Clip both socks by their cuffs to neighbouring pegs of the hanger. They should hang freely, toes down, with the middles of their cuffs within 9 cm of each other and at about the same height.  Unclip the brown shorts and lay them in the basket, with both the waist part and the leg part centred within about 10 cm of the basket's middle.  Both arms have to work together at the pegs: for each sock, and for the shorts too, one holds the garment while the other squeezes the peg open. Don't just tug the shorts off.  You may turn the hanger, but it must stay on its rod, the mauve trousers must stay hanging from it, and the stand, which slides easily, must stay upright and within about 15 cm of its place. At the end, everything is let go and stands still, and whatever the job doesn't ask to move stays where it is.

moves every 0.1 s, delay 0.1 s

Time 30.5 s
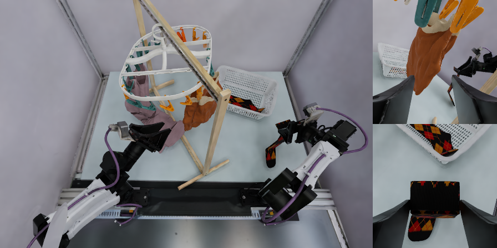C560 R598692360464542583592500540073 L480661345562462569553455428056

R434525524501470498490 L528503511525469535500
R433522526503471499490 L521495510524470532500
R435525526503475499490 L504481511519475518500
R437529527502478499490 L493473511514482507500
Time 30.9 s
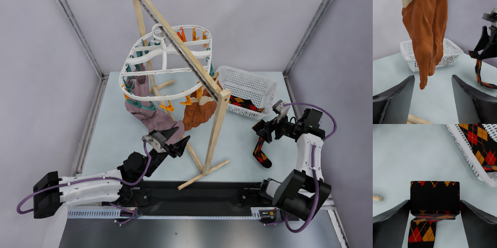C560 R576702365440548564573499569073 L494670345563474573575497434056

R443538526501483497490 L488474509509488500500
R448544526500487497490 L490475506506493496500
R454550524501490496490 L495479503505497496500
R457552524501492496490 L499482502504498497500
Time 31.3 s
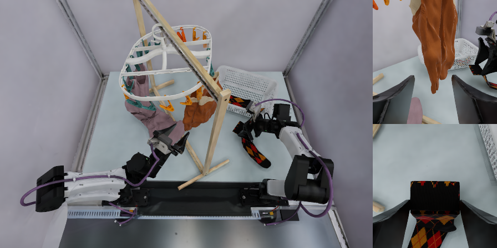C560 R558716370430554547556501583073 L492668347556472578582506444056

R464549522503495496490 L500485501503499497500
R469545521504497497490 L501491501
R478533517506499499490 L500497500
R483523516507500501490 L501502500
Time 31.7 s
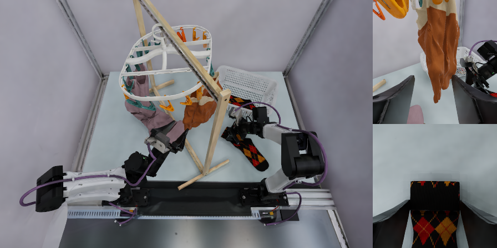C560 R548735374431561539550502587073 L491663347553466578583504445056

R488509512507500503514 L502503500
R491500508506499504513 L502503500
R493497502504499504512 L502503500
R493497499503498504500 L502503500
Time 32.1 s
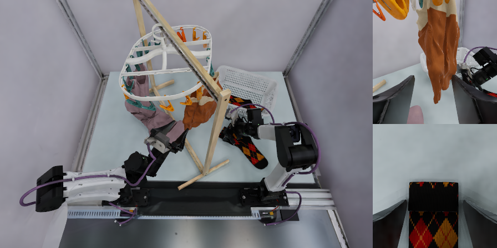C560 R546740378433561542551497586084 L491662347553466578583504445056

R493498497502498504500 L501502500
R493498497501498504500 L501502500
R493498496501498503500 L501502499
R493496497501498503500 L501502499
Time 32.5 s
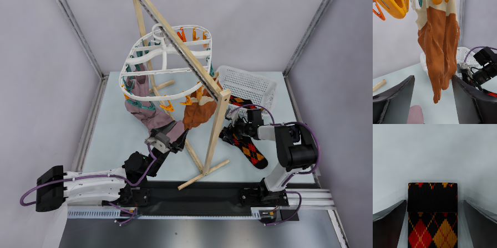C560 R546740378433560543552496586085 L491663347553466578583505445056

R494497497500498503500 L501502499
R496497498
R497497499
R499498500
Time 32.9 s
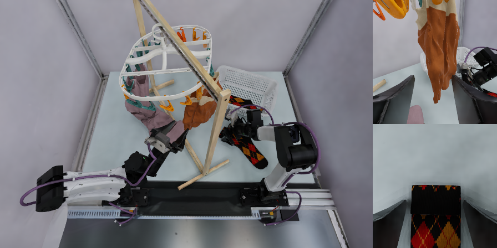C560 R544739378431558542550497586085 L491663347553466578583505445056

hold
hold
hold
hold
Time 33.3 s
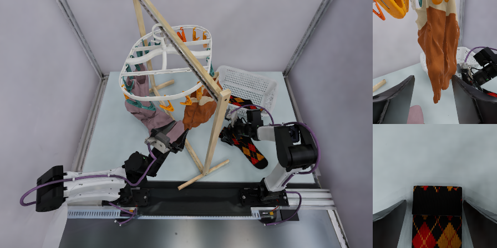C560 R544739377430558542550498587085 L491663347553466578583505445056

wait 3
R501484501 L501500504500503501500
R501469501 L503500508500505501500
R496455500503501501500 L503499510500506500500
R491445502507501503500 L505498509499506500500
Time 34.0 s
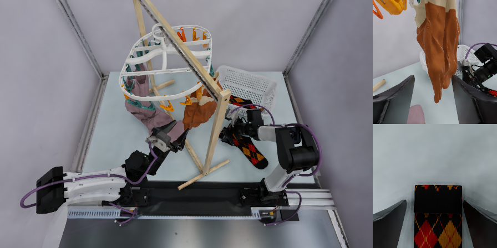C560 R544736377430558542550498587085 L492664349555468577582506444056

R488447498507502504500 L507495505500507499500
R490465496503502503500 L506494503500506498500
R490466497502503504500 L507491505500505497500
R490463499503503504500 L508490507501503497500
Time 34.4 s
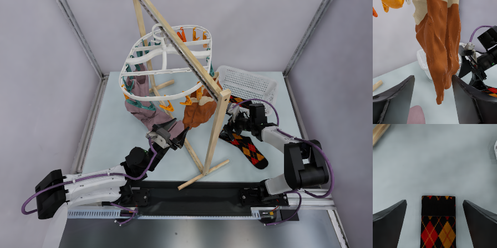C560 R541721377428551546550493586085 L492665351559469575580507440056

R488455499506503505500 L510489509501502497500
R491459501506503504500 L508490508501501497500
R492458502507504504495 L507486507502501495500
R493459501507504504495 L505482508503500494500
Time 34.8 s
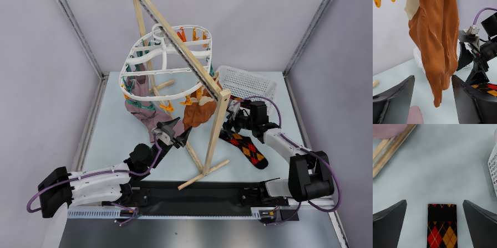C560 R537710375425544549551491586084 L496669354562474574578508438056

R491455499507505505495 L505478510503500493500
R493460501507504504500 L504478508503500493500
R493457502508505505493 L504479508503500493500
R493458502508505505494 L505480508503500493500
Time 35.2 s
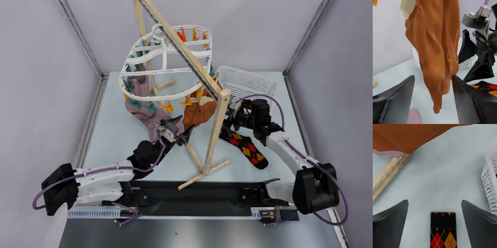C560 R533698373423537552551488585079 L498669356562474574578508438056

R492454501509505506495 L506480511503499493500
R494458503508505505500 L504480509503499493500
R495454503510505506493 L501480506504499493486
R494453503510505506494 L498479502504499492486
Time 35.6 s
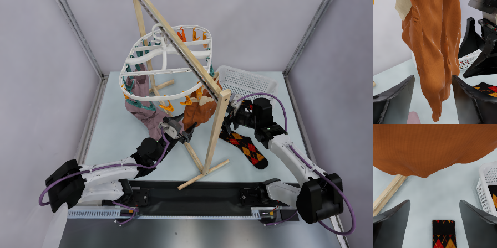C560 R530688372421529555553485584073 L500669359562475574578508438054

R492448501511505508495 L497479502504499493489
R494452503510505507500 L497480502504499493500
R495449503511506508493 L497481502503499493487
R495448503511506508494 L497482501503499494488
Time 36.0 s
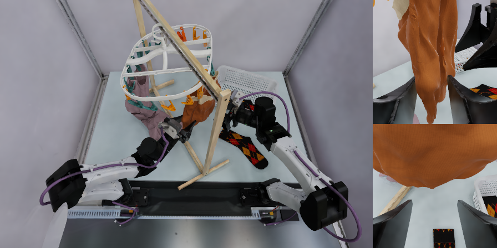C560 R527677370420521556554483583067 L500668359562473574578508438041

R493443501512505510495 L498486501502500495491
R495449503512505509500 L498492501501500497500
R496447502512505510493 L499497500500500499488
R495446501512505510494 L500500499500500500489
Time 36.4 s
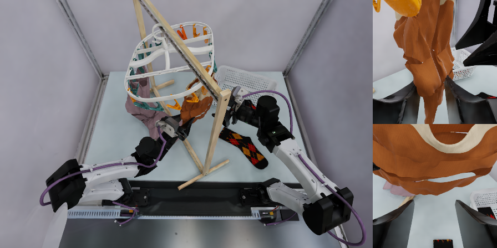C560 R525666368419511557555480581060 L500664360560468574579505438032

R493440500512505512495 L501501499500500501491
R496446501512505511500 L501502499500500501492
R497445500511505511500 L500502499500500501485
R498449501510505511500 L500502499500500501485
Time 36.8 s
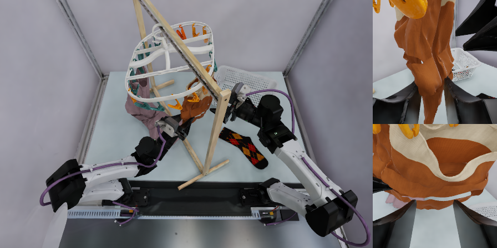C560 R521655366418501557556479580055 L500663360560468574579505438030

R497449500510505511500 L500502500500500501485
R498452501509505511500
R500459502508505510500
R502466503507505508500
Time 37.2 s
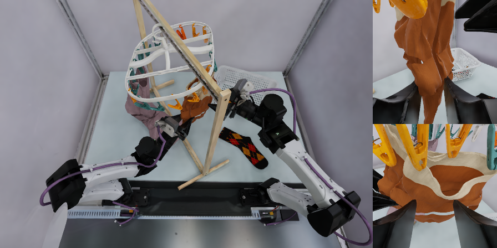C560 R519645364418492557557478579055 L500663360560468574579505438030

R502469503506505507500
R502471503506505507500
R502470503506505507500
R502471503506505507500
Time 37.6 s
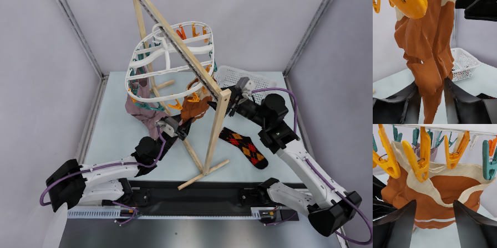C560 R518641364418488556558478579055 L500663360560468574579505438029

R503471503505505507500
R502471503505505507500
R503473504505505507500
R503476505505505506500
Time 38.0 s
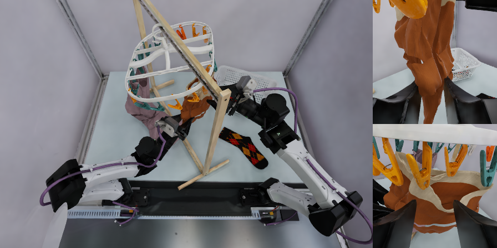C560 R518638363419485556558478578055 L500663360560468574579505438029

R504480505504505505500
R504482506504505504500
R504482505503505504500
R504482505503504504500
R504483505503504504500
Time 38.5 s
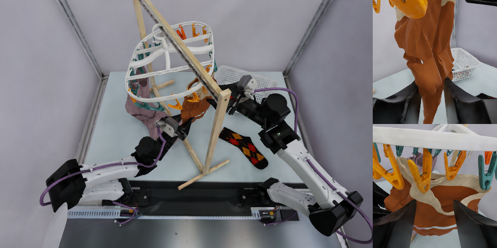C560 R518636363419483556559478578055 L500663360560468574579505438029

R503487505503504504500
R502493505502503502500
R501498504
R500501503
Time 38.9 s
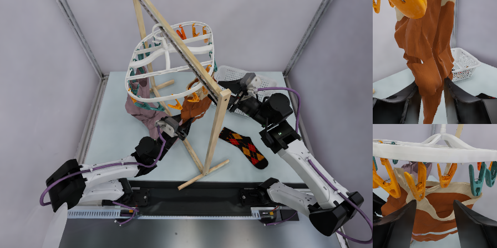C560 R519632364422478558562478575055 L500663360560468573578505438029

hold
hold
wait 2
R500498502499496501495
R501496504498493501495
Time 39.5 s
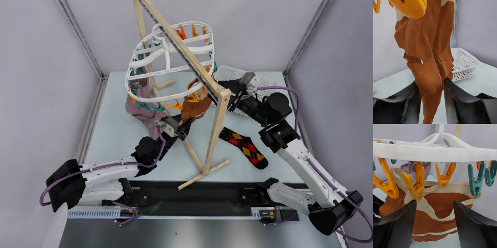C560 R518632365422478559562478575055 L500663360560468573578505438029

R500495506497489502500
R500495506496487502500
R498496502495484502500
R497495500495483502500
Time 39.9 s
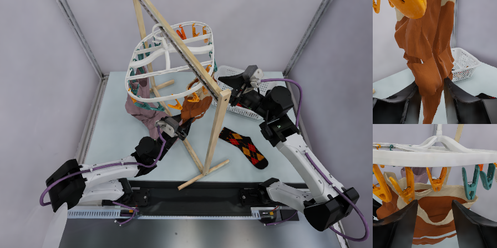C560 R519631368419478555558482579051 L500663360560468573578505438029

R497494499496482502500
R497494499496482502500
R498495499496483501500
R499496499495483501500
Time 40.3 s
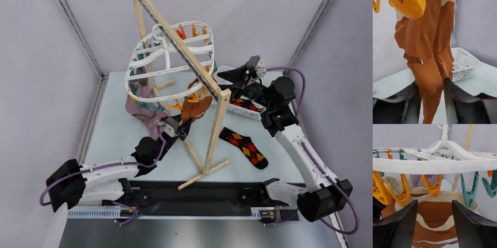C560 R519628371413478544548486587051 L500663360560468573578505438029

R492496499496487501500
R485497499497491500500
R481498499498494500500
R480499500499496499500
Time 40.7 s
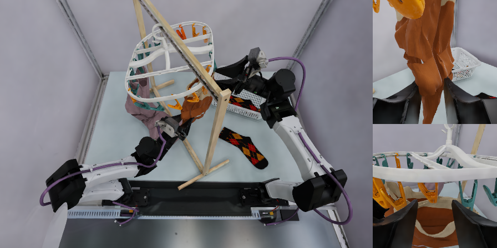C560 R518626372410477536539489591051 L500664360560468573578505438029

R481501503
R484502507
R488504508497502499500
R490506508497502499500
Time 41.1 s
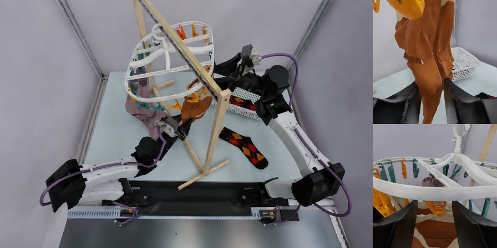C560 R512623372408476531535488593051 L500664360560468573578505438029

R491508508496502498500
R491507507497502498500
R494506507497502498489
R497505506498502498489
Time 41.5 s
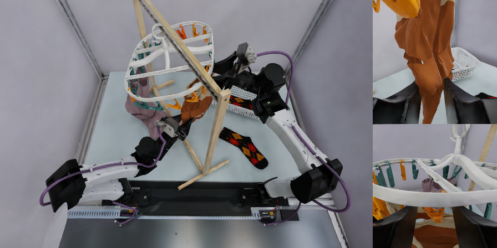C560 R509624374408476532535490593049 L500664360560468573578505438029

R499504506499502498472
R500504506499501498479
R500505506499501498472
R500505505499501498485
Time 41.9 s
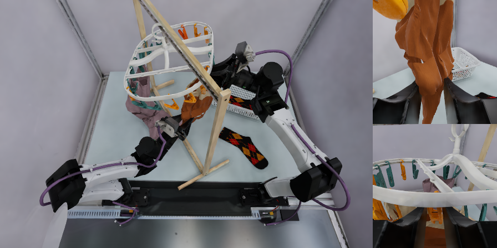C560 R509623375409477533536490593020 L500664360560468573578505438029

R500506503499501498490
R499507501499500498494
R499507501499500498494
R499507501499500498495
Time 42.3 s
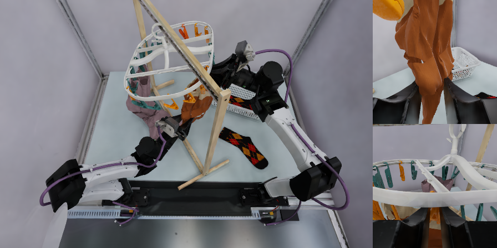C560 R509623375409476534537489592013 L500664360560468573578505438029

R499507500
R499506500
R499506500
R499505500
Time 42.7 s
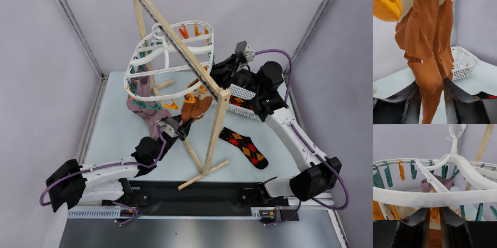C560 R509624376409477534537489592013 L500664360560469573578506438029

R499504500 L499498500
R499503500 L499498500
R499503499 L499498500
R499502499 L499497500
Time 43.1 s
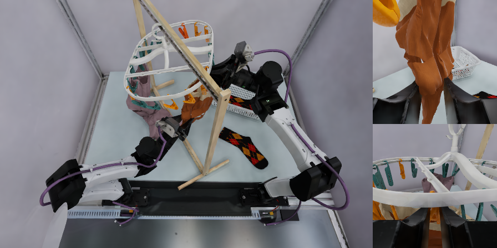C560 R509624376409478535537489592013 L500664360560469573578506438029

L500498500
L500498500
L500498500
L500498500
L500498500
R498500500502498506490 L500498500
R497499500505496513490 L500498500
R496497501508495518490 L500498500
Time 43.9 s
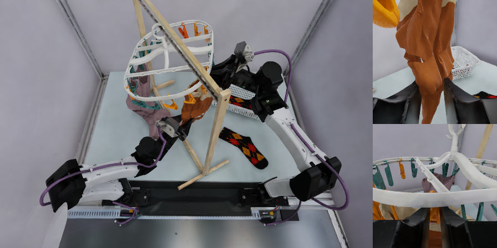C560 R509625376409476534537489592013 L500664360560469574578505438028

R496492500510494522490 L500498499
R496488498510493523490 L500497499
R497486496511493524490 L500497499
R497484493512493525490 L500496500
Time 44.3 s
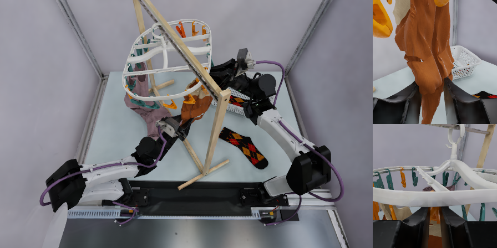C560 R507626378413459529536489593013 L500665360560469574579505438028

R499481490513493526490 L500497500
R501481487511494520518 L500497499
R503483485509496514518 L501498499
R504485483507497508530
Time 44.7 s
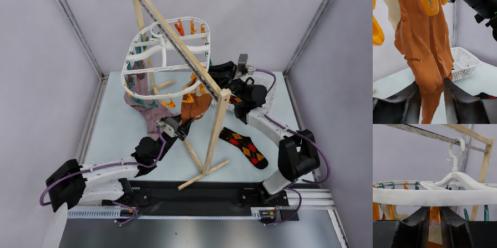C560 R505625379421442521533489594021 L500664360560468574579505438028

R506486487505500506516
R506491492502500505510
R506492495501501504500
R515496494498502495500
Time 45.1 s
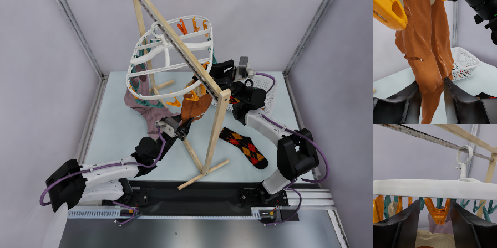C560 R505624376422439516531486594043 L500664360560468574579505438028

R524501492495504485500
R531504491493506478508
R534502490493507475508
R531506482493499473509
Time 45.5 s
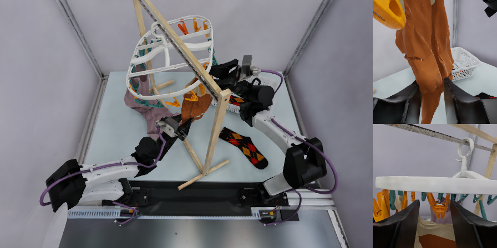C560 R510624373416450520531485594048 L500664360560468574579505438028

R527512477490491471500
R525512469488484472500
R524511460487480473500
R516507464490484482500
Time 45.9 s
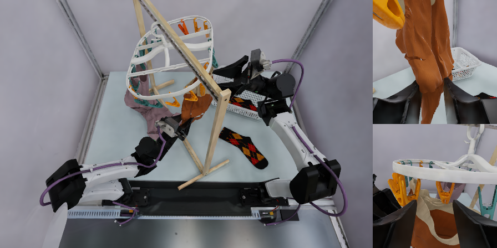C560 R518626367405475517521485597054 L500664360560468574579505438028

R511504474493489489500
R507503485496495495500
R506500494498499497500
R506496498
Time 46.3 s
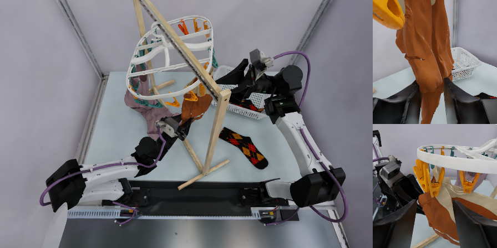C560 R520628359401487505506492599054 L500664360560468574579505438028

R506493499
R505491499503502501500
R503491498503501501500
R501493498
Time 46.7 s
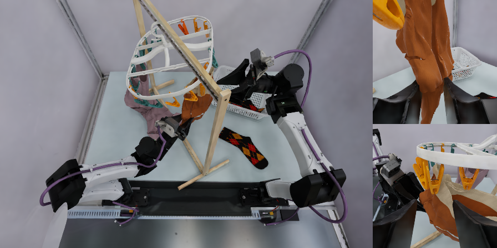C560 R521628359401489506507493599054 L500664360560468574579505438028

R500495499
R500497500
hold
hold
